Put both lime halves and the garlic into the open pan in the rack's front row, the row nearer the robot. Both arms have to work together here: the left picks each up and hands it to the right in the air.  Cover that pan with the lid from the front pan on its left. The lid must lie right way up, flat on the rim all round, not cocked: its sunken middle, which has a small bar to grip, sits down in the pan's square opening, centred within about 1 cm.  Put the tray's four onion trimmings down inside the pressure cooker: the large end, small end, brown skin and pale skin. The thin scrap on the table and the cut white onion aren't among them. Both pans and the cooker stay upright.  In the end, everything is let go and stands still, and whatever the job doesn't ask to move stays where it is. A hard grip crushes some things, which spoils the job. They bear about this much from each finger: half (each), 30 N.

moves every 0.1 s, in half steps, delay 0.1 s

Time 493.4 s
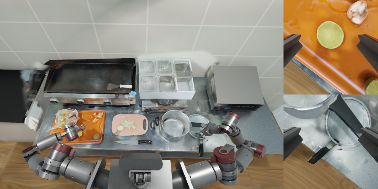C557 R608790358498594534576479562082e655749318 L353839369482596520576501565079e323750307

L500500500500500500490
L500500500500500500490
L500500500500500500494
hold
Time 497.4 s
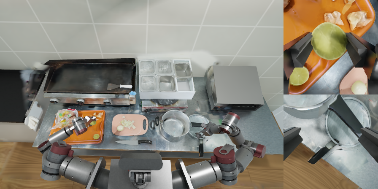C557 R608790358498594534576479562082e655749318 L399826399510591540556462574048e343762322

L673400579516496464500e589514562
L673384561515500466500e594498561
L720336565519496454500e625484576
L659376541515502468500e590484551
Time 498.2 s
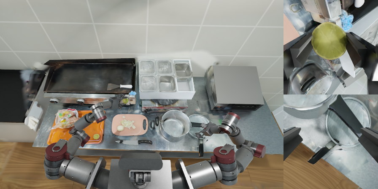C557 R608790358498594534576479562082e655749318 L470773419550566556524427564048e382759346

L538460498503502492500e524488509
L508490501
hold
hold
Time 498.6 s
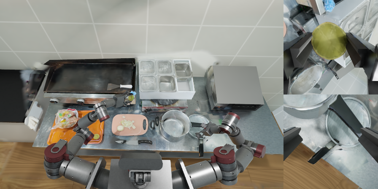C557 R608790358498594534576479562082e655750318 L475768418553563557522425563048e387757348

hold
R487500509501502504500e495504504
R450500534506504516500e481518512
R398498566509508532500e460534524
R352494590510512545500e438546536
R317484610512516553500e415556543
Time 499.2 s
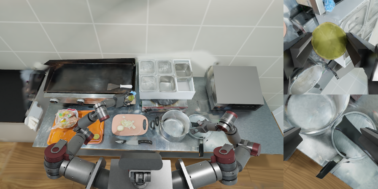C557 R590790370482590540583492556082e647755322 L475768418553563557522425563048e387757348

R295472621513518558500e395560541
R280462622513518560500e379560537
R274456616512518559500e366556530
R277452600511518555500e358546521
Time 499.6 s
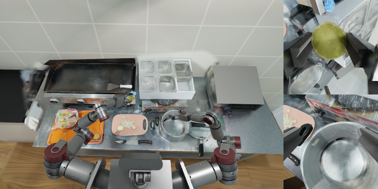C557 R547783396454571553587524543082e625766328 L475768418553563557522425563048e387757348

R281446581511514549500e355536510
R289442557513510542500e358526499
R302442533513506536500e369516490
R324444511514502531500e385510484
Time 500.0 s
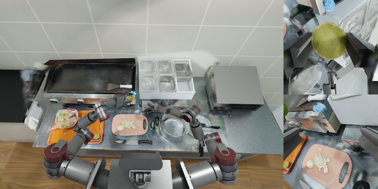C557 R506771411441550564580547537082e598772330 L475768418553563557522425563048e387757348

R353448496511500525500e403504481
R390458490507500517500e427498484
R431474488505500509500e457498490
R472488493e483500496
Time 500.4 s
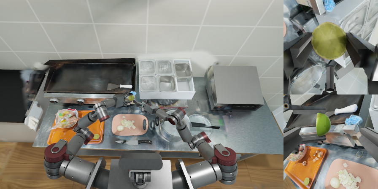C557 R483763410436538567574555540082e583772327 L475768418553563557522425563048e387757348

R495496497
hold
hold
hold
R497500500500500500465
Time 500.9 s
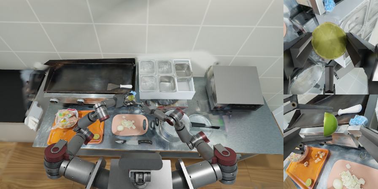C557 R482763410436537567574555540082e581772327 L475768418553563557522425563048e387757348

R500500500500500500465
R500500500500500500475
R500500500500500500493
hold
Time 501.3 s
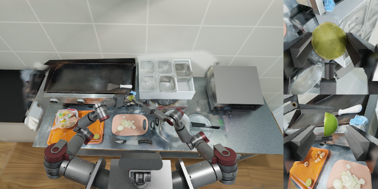C557 R482763410436537567574555540047e581772327 L475768418553563557522425563048e387757348

hold
R488504511e497498503
R467518535e484488509
R450526549e474482512
R458520540e477484510
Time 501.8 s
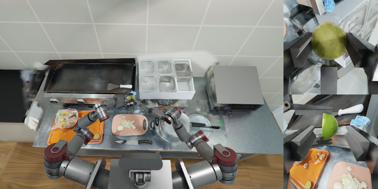C557 R477766416436537567574555540047e579771328 L475768418553563557522425563048e387757348

R479506516e490492504
R494500502
hold
hold
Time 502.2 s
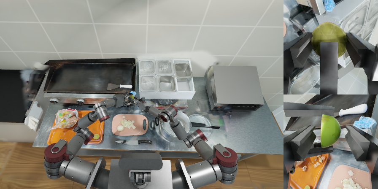C557 R474767418436537567573555540047e577769329 L475768418553563557522425563048e387757348

hold
R500500500500500500495
R500500500500500500495
R500500500500500500491
R500500500500500500491
R500500500500500500491
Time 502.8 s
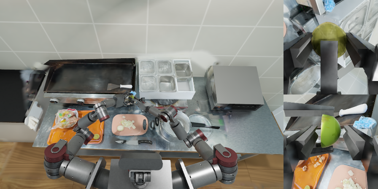C557 R474767418436537567573555540037e577769329 L475768418553563557522425563048e387757348

R500500500500500500491
R500500500500500500491
R500500500500500500491
R500500500500500500492
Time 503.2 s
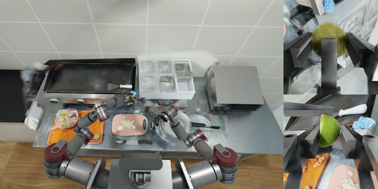C557 R474767418436537567574555540027e577769329 L475768419552563557522425563048e387757348

R500498500500500500493
R500500500500500500495
R500500500501500502495 L500500500500500500523
R500500500500500500506 L500500500500500500523
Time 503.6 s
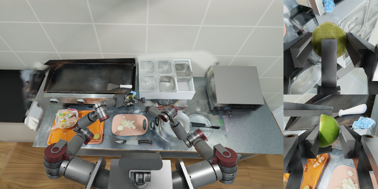C557 R474767418436537567573555540027e577769329 L475768419552563557522425563054e387757348

L500500500500500500516
hold
hold
hold
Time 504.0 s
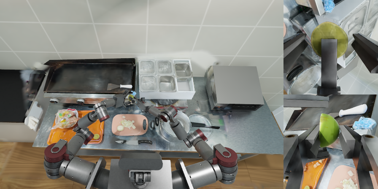C557 R474767418436537567574555540027e577768330 L475768419553563557522425563070e387757348

R517504522502504496500e504498505
R568512581508516485500e509488516
R637518643513530470500e515476532
R699518682514540458500e520462544
R740508686513544451500e522454550
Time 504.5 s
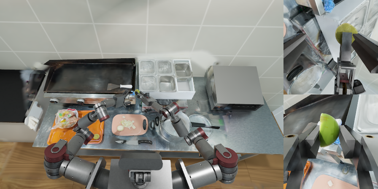C557 R498771443457542580589536529027e579764334 L475768419553563557522425563070e387757348

R756498664507544451500e524450548
R743492628504540456500e523452544
R697488585501532465500e521462533
R626490546500520479500e513474521
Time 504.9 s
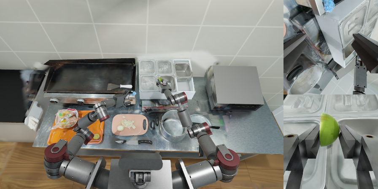C557 R546772470495547588600504503027e583756342 L475768419553563557522425563070e387757348

R550492517501508492500e505490509
R511496504
hold
hold
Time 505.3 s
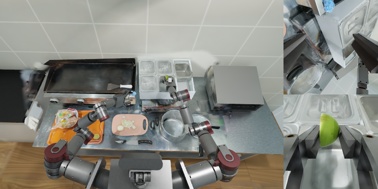C557 R552770473500547588600501500027e584754344 L475768419553563557522425563070e387757348

hold
R503512503498500501500
R501524504496500501500
R501526504
R501526504497500500500
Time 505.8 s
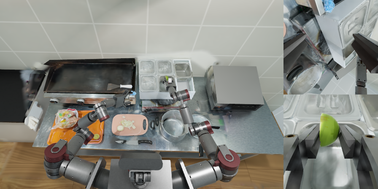C557 R553774473500548587600501499027e584754344 L475768419553563557522425563070e387757348

R501528504494500500500
R502528506e483496496
R501524507497500500500e482498495
R497530503496500501500
